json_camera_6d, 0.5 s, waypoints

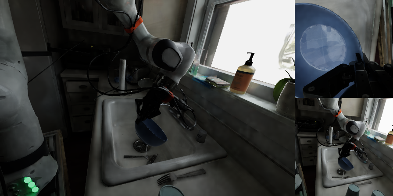R -36 98 520, -55 81 19, -77 -40 -49, 5. Camera 441, 11 -90 -42
{"arm": {"position": [-0.036, 0.098, 0.520], "rotation": [0.326, 0.416, -0.849, -0.770, -0.404, -0.494], "gripper": 0.005}}

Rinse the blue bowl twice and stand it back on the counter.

{"arm": {"position": [-0.069, 0.126, 0.556], "rotation": [0.338, 0.432, -0.836, -0.928, 0.007, -0.372], "gripper": 0.000}}
